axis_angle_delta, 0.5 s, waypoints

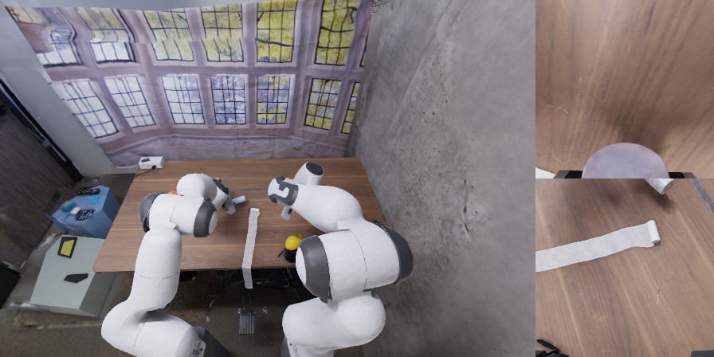R 479 -193 245, 12 25 -96, 92 -40 1, 68. L 644 82 59, 16 -49 -86, 94 33 -1, 32. Camera -127 -64 1117, 66 -4 -75, -5 -100 1

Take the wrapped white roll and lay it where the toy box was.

right position: -1.1 -0.6 0.2; rotation: -0.43 0.29 -0.85 2.5; gripper: 7.0
left position: 1.4 -0.3 -3.3; rotation: -0.74 -0.35 0.58 1.6; gripper: 2.6
